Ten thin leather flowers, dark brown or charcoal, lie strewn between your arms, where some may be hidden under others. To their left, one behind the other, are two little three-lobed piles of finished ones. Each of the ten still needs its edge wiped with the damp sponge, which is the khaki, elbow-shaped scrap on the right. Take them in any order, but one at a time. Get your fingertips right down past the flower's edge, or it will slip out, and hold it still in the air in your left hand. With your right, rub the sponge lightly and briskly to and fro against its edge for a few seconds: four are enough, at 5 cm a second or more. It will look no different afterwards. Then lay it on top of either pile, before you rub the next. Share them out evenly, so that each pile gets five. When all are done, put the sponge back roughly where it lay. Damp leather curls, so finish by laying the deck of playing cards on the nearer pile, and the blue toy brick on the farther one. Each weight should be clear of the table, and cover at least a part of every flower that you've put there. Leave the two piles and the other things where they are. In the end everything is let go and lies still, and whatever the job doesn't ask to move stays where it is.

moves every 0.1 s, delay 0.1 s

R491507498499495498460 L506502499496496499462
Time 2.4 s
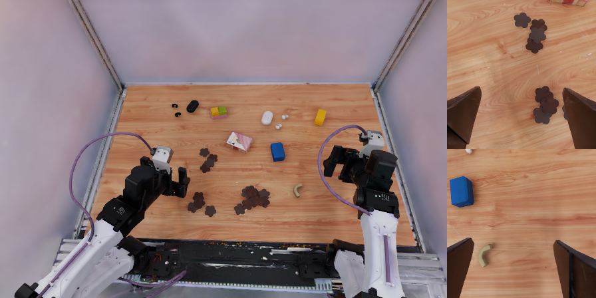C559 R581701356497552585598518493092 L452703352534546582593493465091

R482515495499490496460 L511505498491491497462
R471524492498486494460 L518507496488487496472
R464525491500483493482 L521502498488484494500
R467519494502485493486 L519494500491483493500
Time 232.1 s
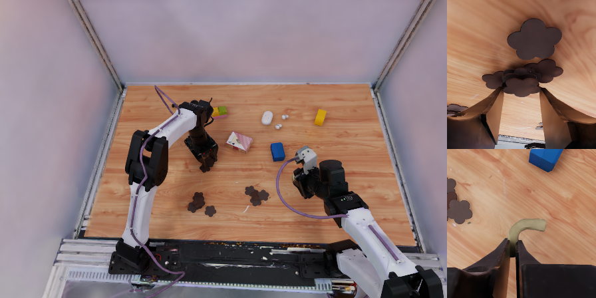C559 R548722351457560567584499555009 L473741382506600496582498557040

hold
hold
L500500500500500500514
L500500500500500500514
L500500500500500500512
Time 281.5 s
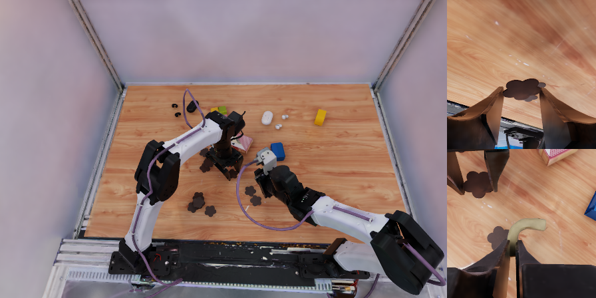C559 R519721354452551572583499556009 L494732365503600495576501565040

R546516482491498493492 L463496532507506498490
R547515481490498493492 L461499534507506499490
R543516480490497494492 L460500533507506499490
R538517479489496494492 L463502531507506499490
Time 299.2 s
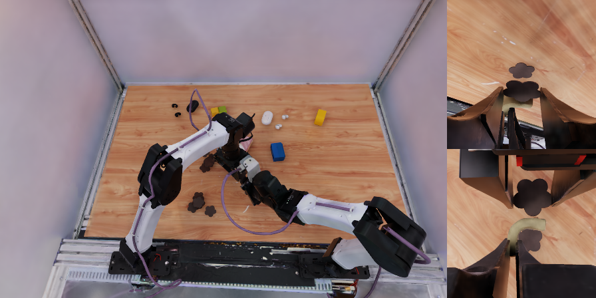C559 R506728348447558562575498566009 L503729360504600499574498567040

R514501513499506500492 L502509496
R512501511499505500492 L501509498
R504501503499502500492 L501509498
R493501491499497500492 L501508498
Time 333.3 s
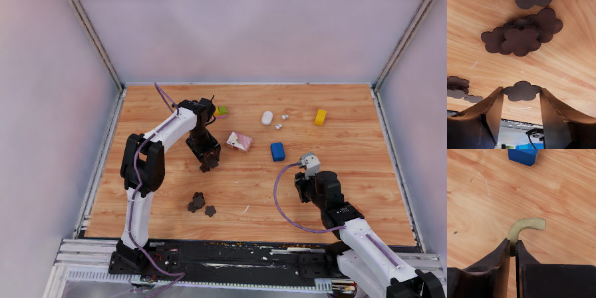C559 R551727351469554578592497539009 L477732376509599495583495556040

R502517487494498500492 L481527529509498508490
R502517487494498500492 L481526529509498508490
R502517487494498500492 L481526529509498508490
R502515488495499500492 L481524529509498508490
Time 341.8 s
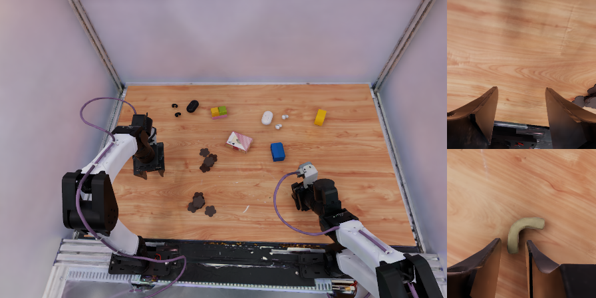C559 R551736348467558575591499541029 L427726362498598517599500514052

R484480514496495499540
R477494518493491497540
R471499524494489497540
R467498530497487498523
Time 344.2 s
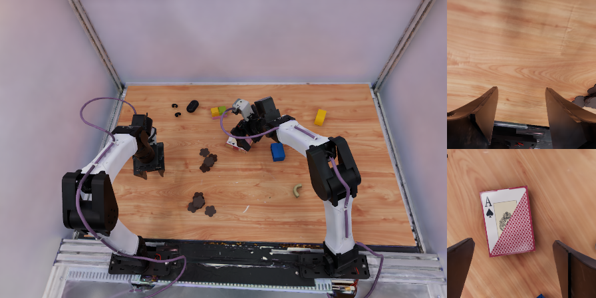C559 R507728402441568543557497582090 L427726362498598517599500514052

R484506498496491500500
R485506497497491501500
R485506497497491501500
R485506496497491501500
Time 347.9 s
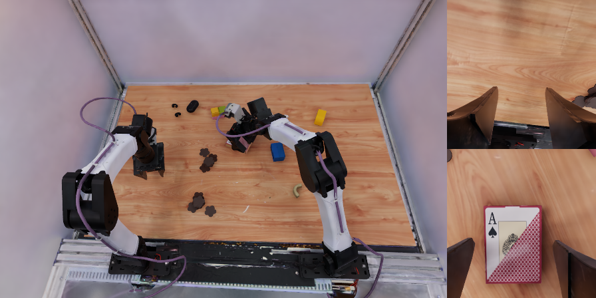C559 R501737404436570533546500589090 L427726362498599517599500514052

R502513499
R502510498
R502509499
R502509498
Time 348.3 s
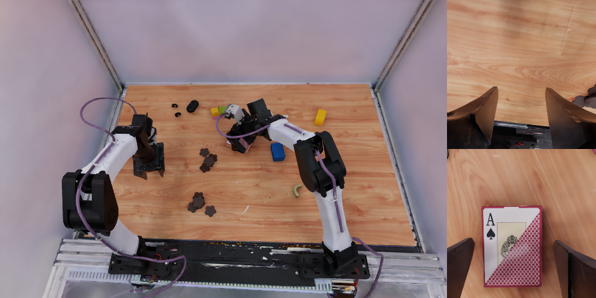C559 R501738404436570533546500589090 L427726362498599517599500514052

R502509498
R501509498
R501506499
R501503500
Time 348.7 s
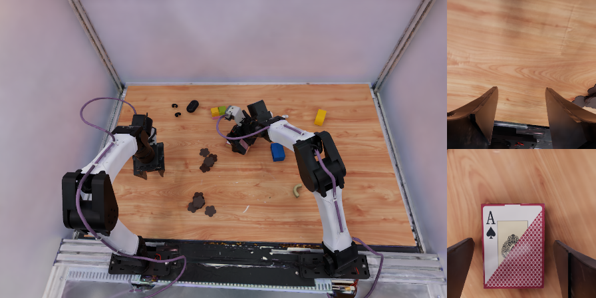C559 R501740403436570533546501589090 L427726362498599517599500514052

hold
hold
hold
R500499500500500500461
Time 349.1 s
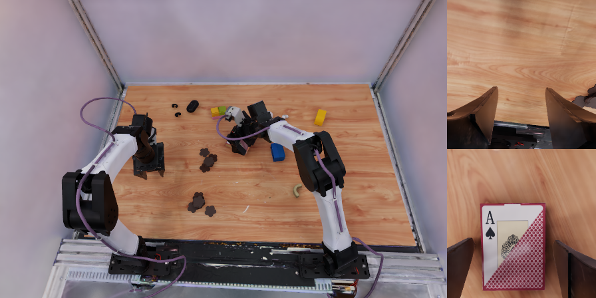C559 R501740403436570533546501589090 L427726362498599517599500514052

R500499500500500500461
R500499500500500500471
R500499500500500500488
R500499500500500500488
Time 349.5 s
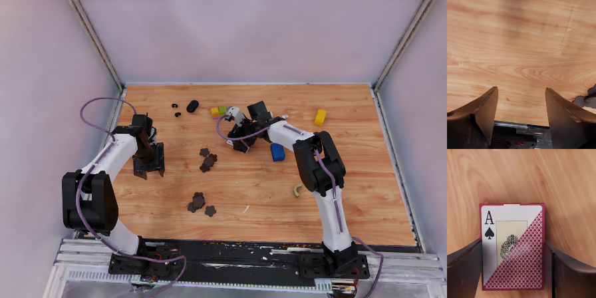C559 R501740403436570533546501589065 L427726362498599517599500514052

R500499500500500500488
R500490500
R500480500
R494468490
R488455481
R481454470
R473453461
R470458459503500503490
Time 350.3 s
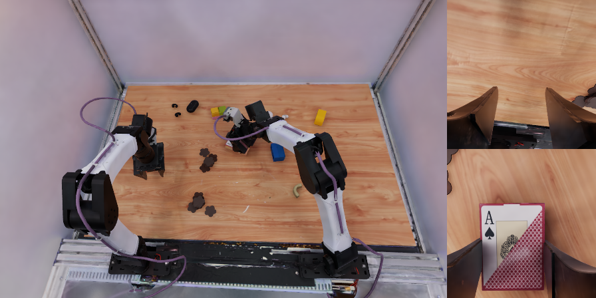C559 R499737399438572531546502589065 L427726362498599517599500514052

R471467459502501503490
R472472464503502503490
R473473468504503504490
R471472468505503504490
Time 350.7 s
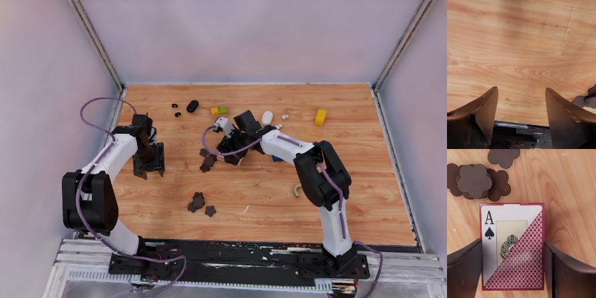C559 R492734384439574528545503589065 L427726362498599517599500514052

R469469469506503505490
R469469471507503506490
R469470470507503506490
R470472469506503506490
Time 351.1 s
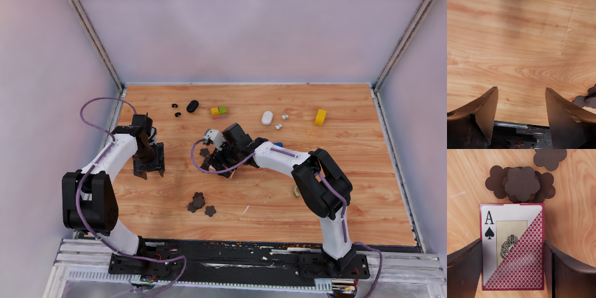C559 R484733372440575527544503590065 L427726362498599517599500514052

R470473470506503506490
R469473469506503507490
R469473469506503507490
R470473470506504507490
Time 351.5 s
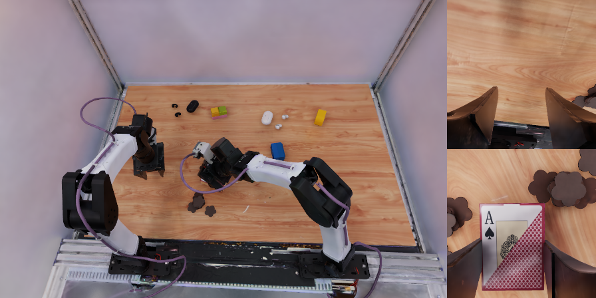C559 R477734360440575527544502590065 L427726362498599517599500514052

R469474470505504507490
R470476471505504507490
R473477475505504507490
R478478481505504507490
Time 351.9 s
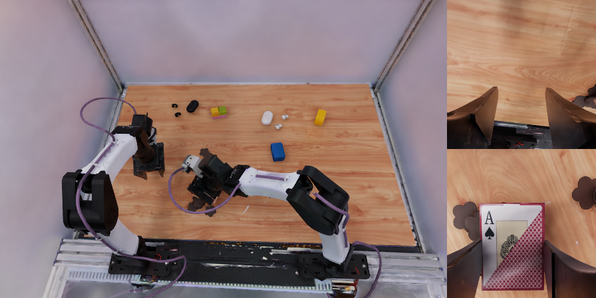C559 R469734348440575528543501590065 L427726362498599517599500514052

R482482489504504507490
R485486494504504507490
R487489497504504507490
R488492497504503506490
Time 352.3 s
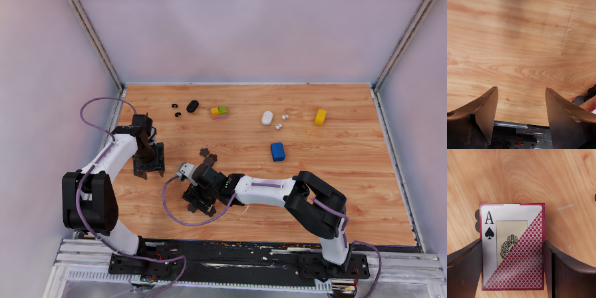C559 R466734343439574529544501590065 L427726362498599517599500514052

R488493497503502506490
R488493497503502506490
R489495499503502505490
R491498500503502504490
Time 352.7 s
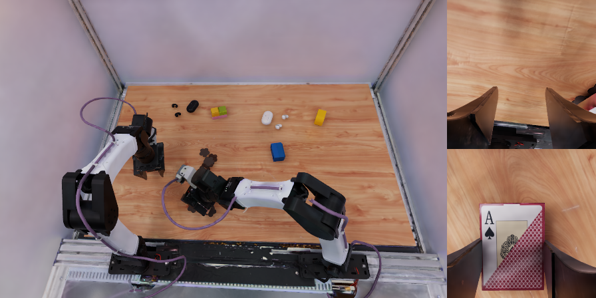C559 R465735341438573531545501589065 L427726362498599517599500514052

R491499500503501504490
R492500501502501504490
R493499501502501503490
R492496501502501503490
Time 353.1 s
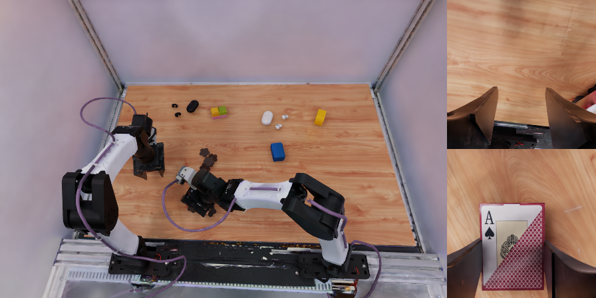C559 R465736341438572531545501589065 L427726362498599517599500514052

R492494501502501503490
R492494501502501503490
R492494501502501503490
R492494501502501503490
R494495501501501503490
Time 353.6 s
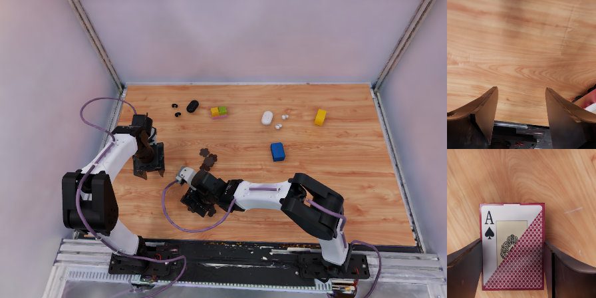C559 R464736341438571532546500589065 L427726362498599517599500514052

R496496501
R498497501
R499498501
hold
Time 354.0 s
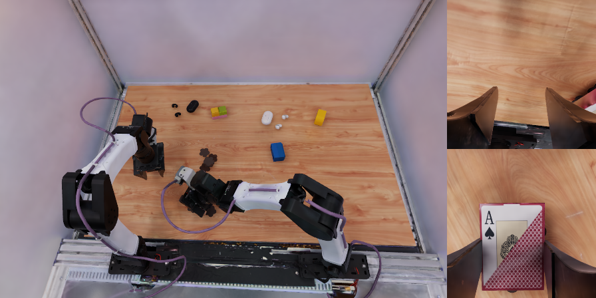C559 R463735341436570533546501589065 L427726362498599517599500514052

hold
R500499500500500500521
R500499500500500500521
R500499500500500500518
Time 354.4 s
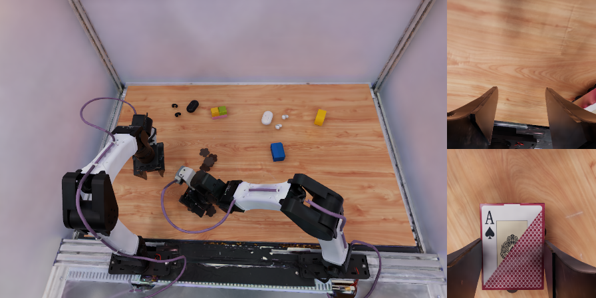C559 R462735341436570533546501589083 L427726362498599517599500514052

hold
hold
hold
hold
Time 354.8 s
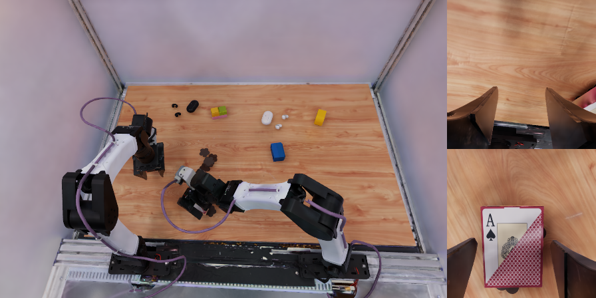C559 R462735341436570533546501589084 L427726362498599517599500514052

R501486500
R501473500
R506463503
R512456507501502500500
R525461514501507501483
R536470522500511500483
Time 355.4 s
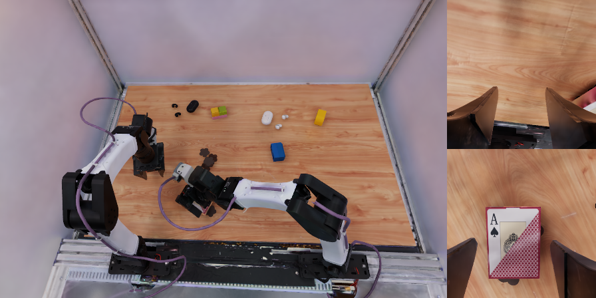C559 R463729341436570533547501588082 L427726362498599517599500514052

R545481528500515499488
R540493521499513498500
R543502517498513497500
R543503517498513497500
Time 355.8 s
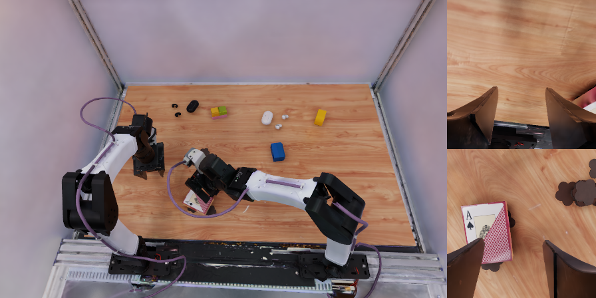C559 R471721350439568542557501582068 L427726362498599517599500514052

R548502520498515497500
R541498519498513498500
R542497521499514499500
R543499519499514499500
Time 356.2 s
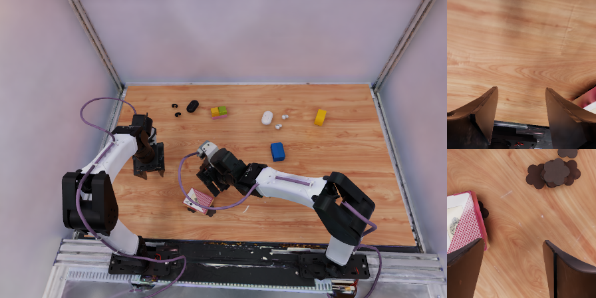C559 R481721356446569548567501574068 L427726362498599517599500514052

R549502521498515498500
R540501516499512499500
R541499519499513499500
R542500518499514499500
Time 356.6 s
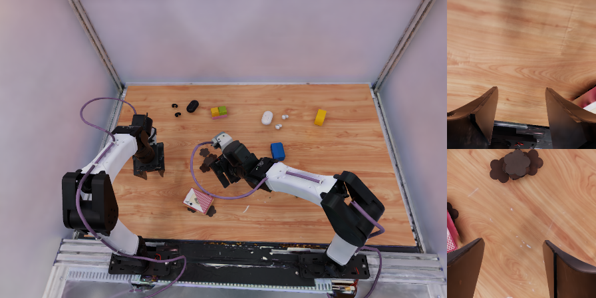C559 R493721364453569555577501564068 L427726362498599517599500514052

R546501520499515499500
R540501515498513499500
R543502517498514499500
R542502517498513499500
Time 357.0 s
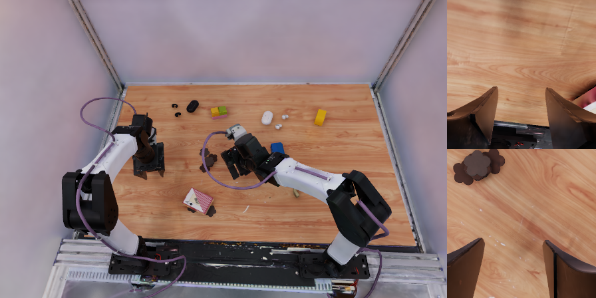C559 R502721370460569560584501554068 L427726362498599517599500514052

R547502518498515498500
R540503513498512498500
R542503513498513498500
R542503514498513499500
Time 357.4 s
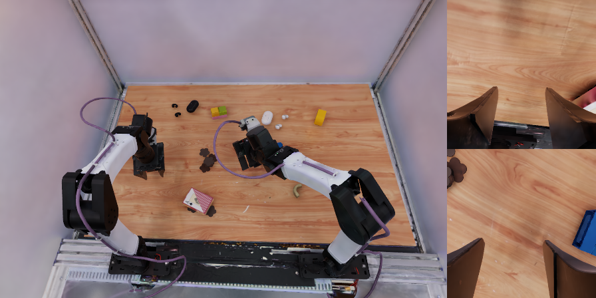C559 R512721377468569565590502543068 L427726362498599517599500514052

R547504517498515499500
R540504512498512499500
R541505513498513498500
R537506512498512498500
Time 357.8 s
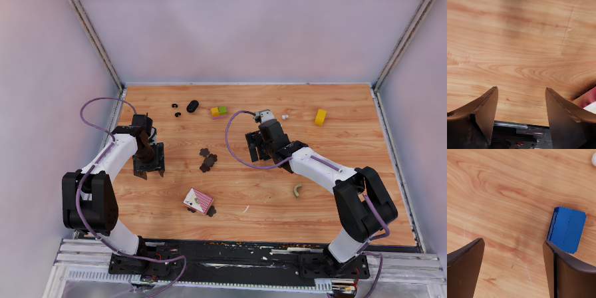C559 R523721383476569568595502531068 L427726362498599517599500514052

R536507513498512499500
R534508513498512499500
R528508511498510499500
R521512508497509499500
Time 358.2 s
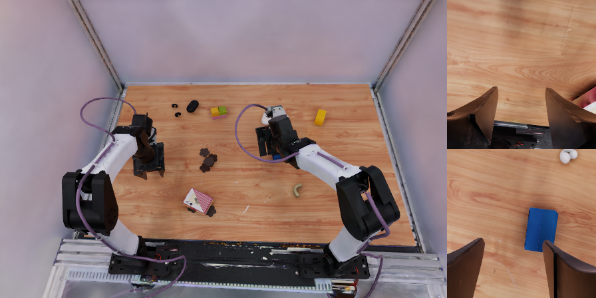C559 R533721387485569571598502519068 L427726362498599517599500514052

R515514507498509499500
R514514507498509499500
R512512507499509499500
R512510507500508499500
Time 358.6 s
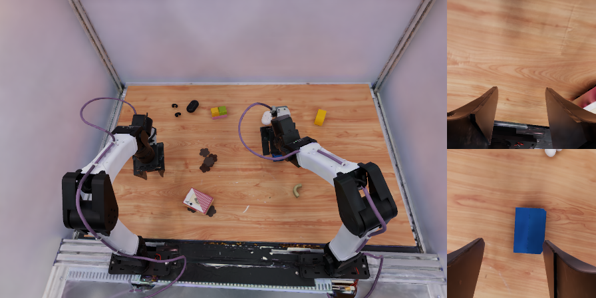C559 R535725388489571570599502514068 L427726362498599517599500514052

R512509508501508500500
R512509508501508500500
R513510507500508500500
R511510505499506499500
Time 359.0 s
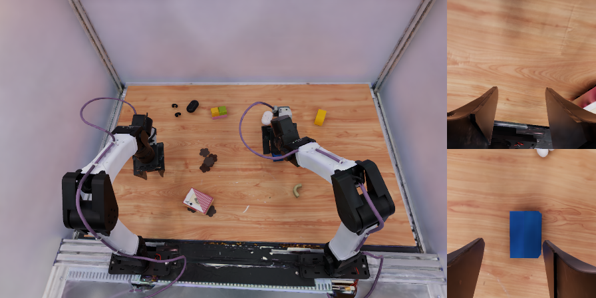C559 R537726390493570571600502509068 L427726362498599517599500514052

R510508503499505499500
R508506502500503499500
R507504502
R507504502
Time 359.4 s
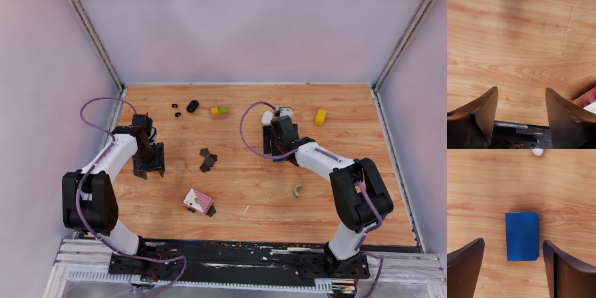C559 R538727390494571571600502506068 L427726362498599517599500514052

R507504501
R507505500
R505506499
R503506498
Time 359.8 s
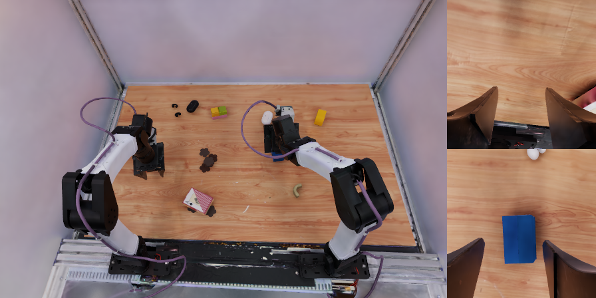C559 R539727391496570572600502504068 L427726362498599517599500514052

R502505497
R501504497
R501502498
hold
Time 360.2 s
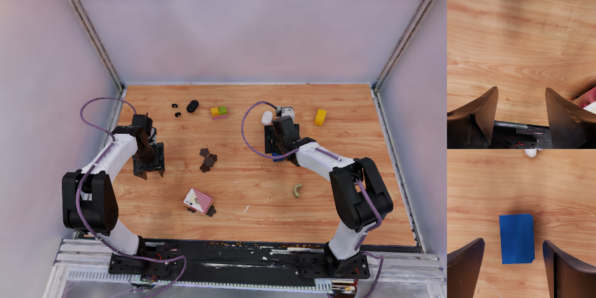C559 R539728391496570571600501504068 L427726362498599517599500514052

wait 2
R501505501
R502511502500498499500
R502517502
R501520502500497500500
R498516502501496500500
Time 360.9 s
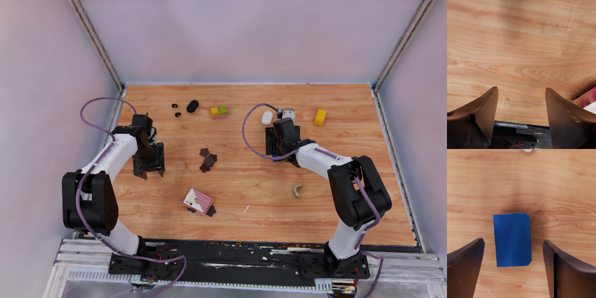C559 R541732390497571570600500503068 L427726362498599517599500514052

R496511503502495501500
R494507504502495501500
R494506504502495501500
R494507503501495501500
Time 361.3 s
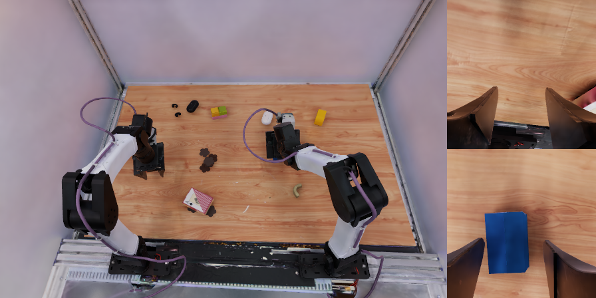C559 R542737390497571570600500504068 L427726362498599517599500514052

R495508502501495501500
R495508502501495501500
R495504502501496501500
R494501502501496502500
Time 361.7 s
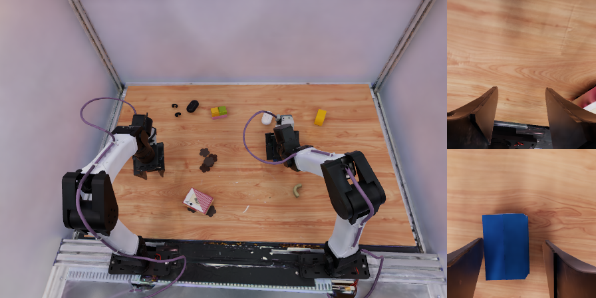C559 R542740391496571570600499506068 L427726362498599517599500514052

R494498502501496502500
R495498501501497502500
R495499500500497501500
R495499500500497501500
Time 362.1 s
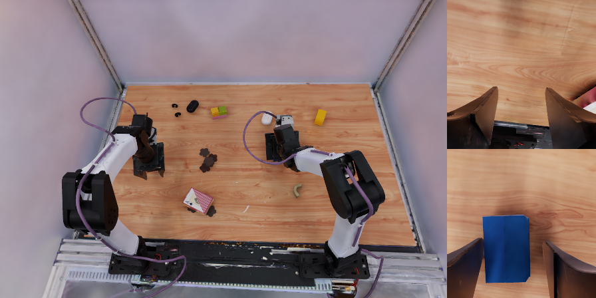C559 R541740391495570571600500507068 L427726362498599517599500514052

R496499500
R497498501
R498499501
R498498501
